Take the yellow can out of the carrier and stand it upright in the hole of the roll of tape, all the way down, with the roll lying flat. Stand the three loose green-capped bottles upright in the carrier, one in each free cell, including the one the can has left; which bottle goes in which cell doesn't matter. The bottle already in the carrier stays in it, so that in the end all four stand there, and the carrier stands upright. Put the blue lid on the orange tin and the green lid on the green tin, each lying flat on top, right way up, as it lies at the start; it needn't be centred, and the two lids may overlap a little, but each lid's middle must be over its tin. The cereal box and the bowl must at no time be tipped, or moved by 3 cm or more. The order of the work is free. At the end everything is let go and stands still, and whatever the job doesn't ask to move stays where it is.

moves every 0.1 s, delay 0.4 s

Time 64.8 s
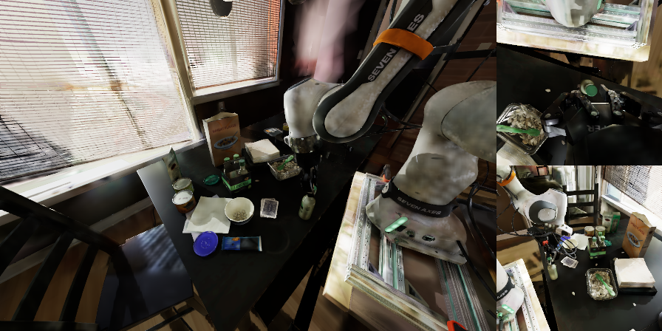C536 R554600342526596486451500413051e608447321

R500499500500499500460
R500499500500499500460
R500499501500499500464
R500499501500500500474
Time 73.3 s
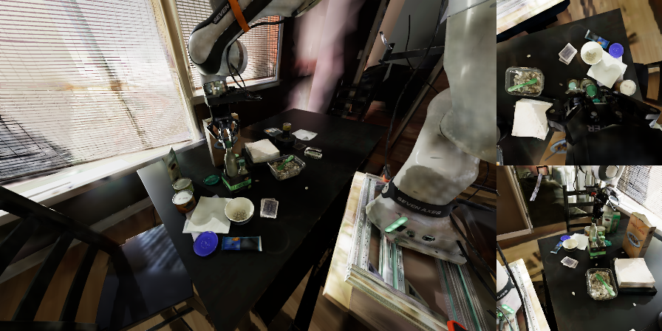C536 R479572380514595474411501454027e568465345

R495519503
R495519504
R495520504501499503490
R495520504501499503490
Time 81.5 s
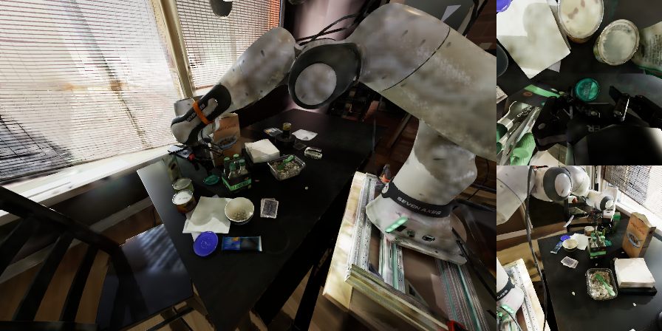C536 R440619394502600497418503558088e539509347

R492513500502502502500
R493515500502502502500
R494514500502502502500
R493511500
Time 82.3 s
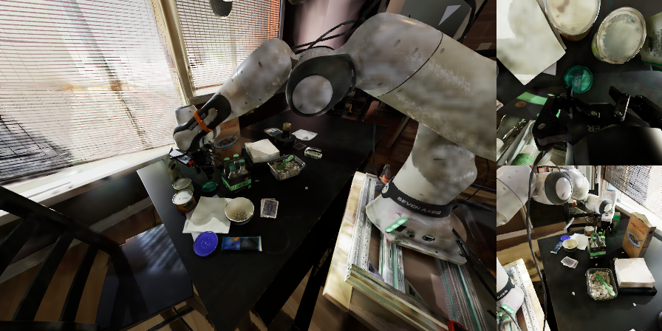C536 R440624394502600499421502562088e538512347

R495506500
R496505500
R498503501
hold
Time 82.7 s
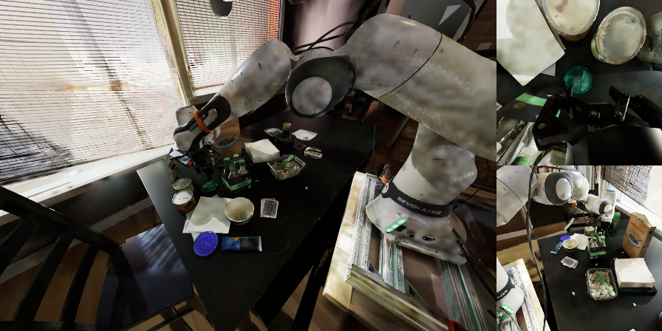C536 R439624395501600500422501562088e538512346

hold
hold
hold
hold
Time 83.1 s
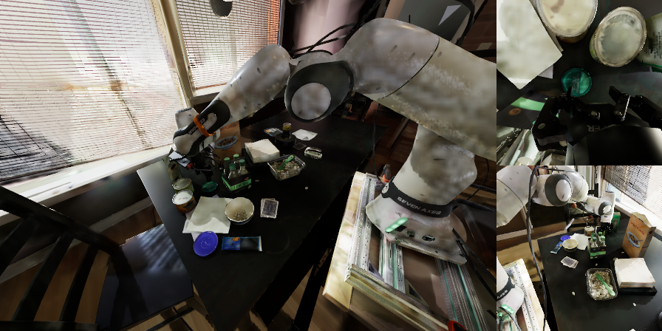C536 R438626394500600501422500563088e537514346

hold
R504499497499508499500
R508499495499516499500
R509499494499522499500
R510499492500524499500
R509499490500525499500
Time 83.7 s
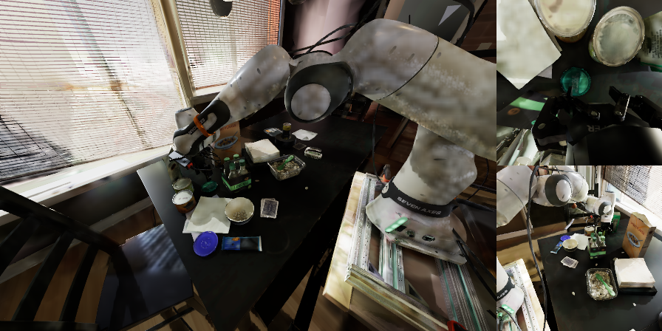C536 R438626395500600501424500564088e537514346

R508497489500526499500
R506496489500527499500
R504494490500527499500
R501494491500526499500
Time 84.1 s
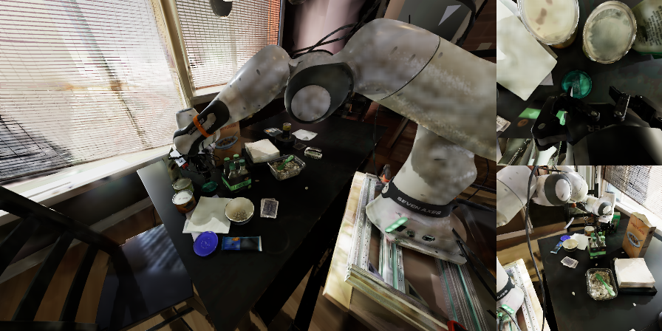C536 R438627394500600500441500581088e537514345

R500495491500524499500
R501496493500519499500
R500497494500517499500
R499498494499517499500
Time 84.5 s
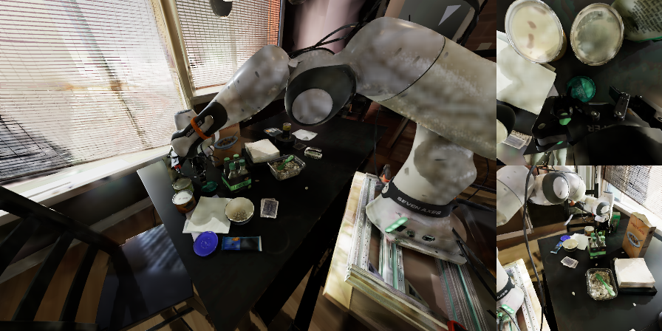C536 R437626391500600500465500594088e536514342

R497499494499517499500
R498500496499513498500
R500500497499507498500
R502501498499503498500
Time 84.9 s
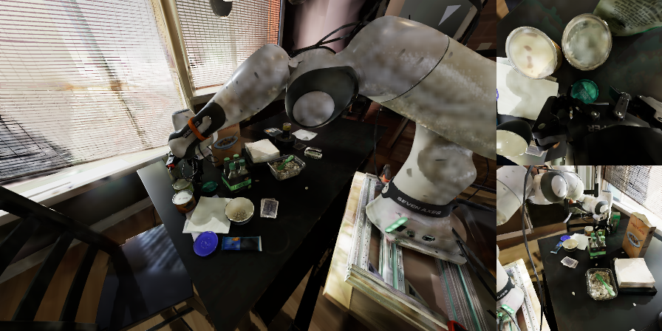C536 R436626389499600501484499599088e536514340

R503501499499502498500
R504500499
R503499499
R503499498
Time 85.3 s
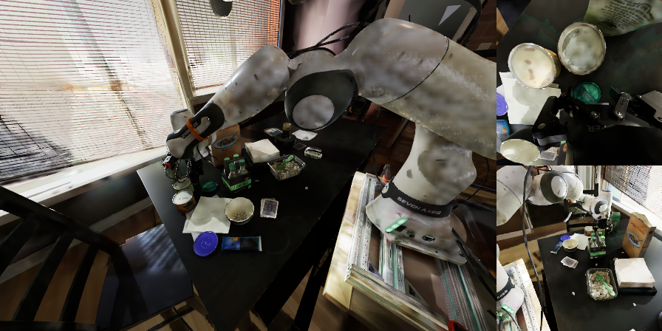C536 R434626388499600500494500600088e535514340

R502499499
R501500499
hold
hold
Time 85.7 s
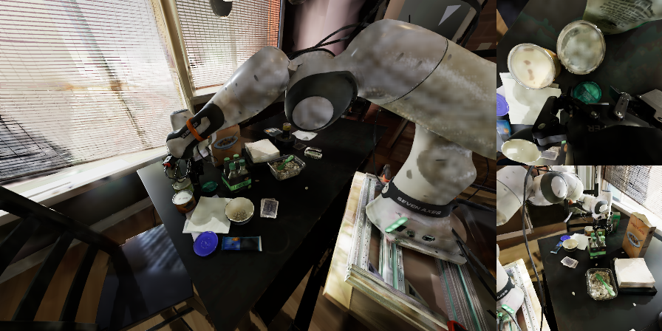C536 R435625388500600500495500600088e535515340

hold
hold
hold
hold
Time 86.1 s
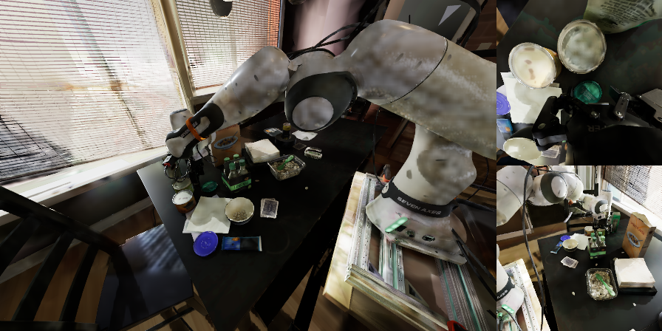C536 R435626388501600499495501600088e535516340

R500505500
R500510500
R500516500
R499520501
R498520501
R496514502
R495512503
R494509504
R495509505e499513499
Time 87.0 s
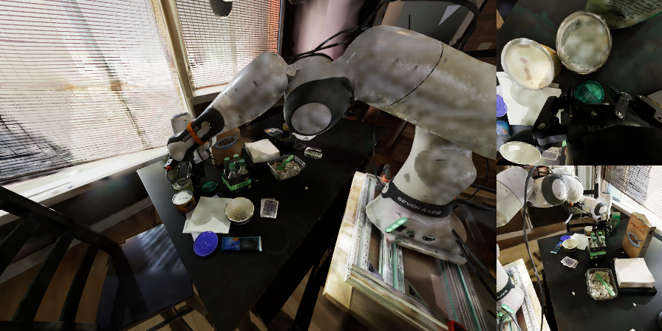C536 R436630387502600499495501600088e535518340

R495509505e499512499
R496510505
R497511503
R497508502
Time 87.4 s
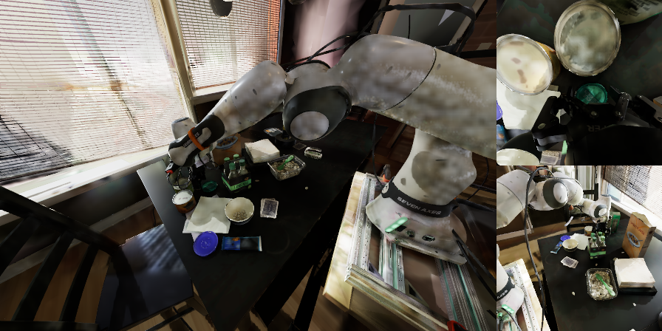C536 R436634387502600499496501600088e534521340

R497505503
R497502504
R497500504
R497500504
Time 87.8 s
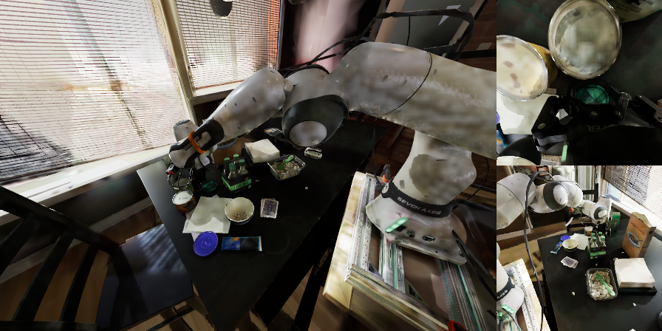C536 R436637387502600499497501600088e534524340

R497500504
R498501503
R498501503
R498501502
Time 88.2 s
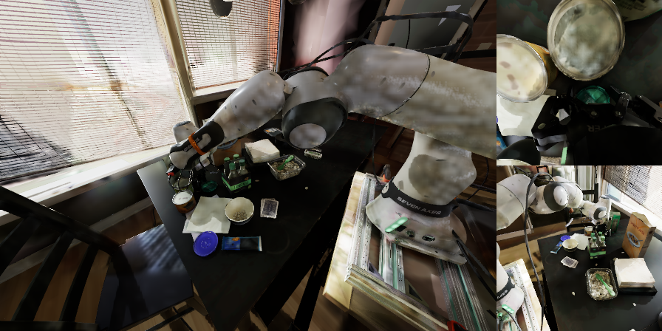C536 R436637387502600499497501600088e534524340

R499501502
hold
hold
hold
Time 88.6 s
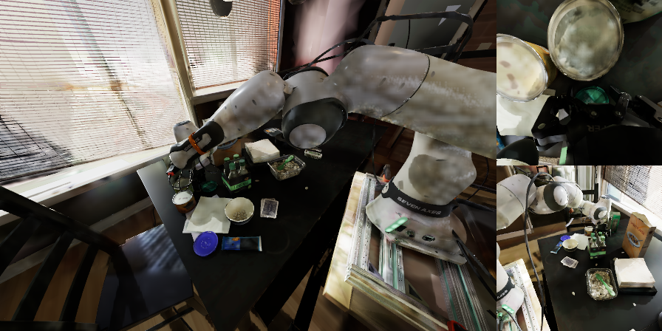C536 R435637388501600500495500600088e534524340

hold
hold
hold
hold
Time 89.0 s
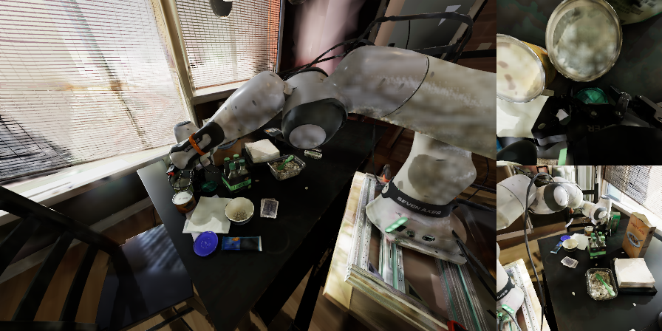C536 R435637388500600500495500600088e534525340

R507500499
R514500499
R514500499
R513497497
R511495495500500498472
R509495494500500498472
R508496493500500498475
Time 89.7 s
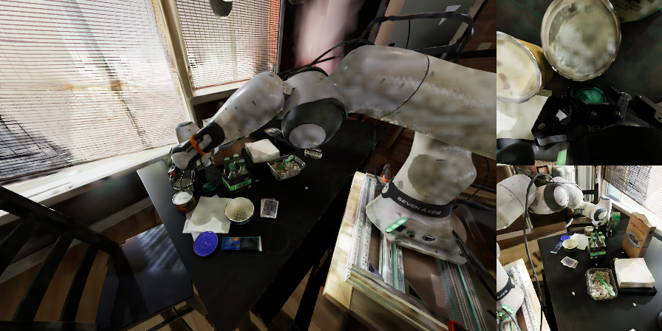C536 R436638389499600500495500600088e534524340

R511497492500500498486e500486493
R513500492
R512501493
R512501494
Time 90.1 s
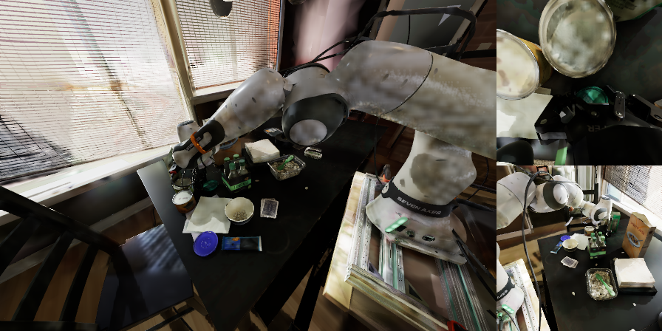C536 R436636390498600500495500600063e534522340

R511501494
R511501494
R511501494
R510501495
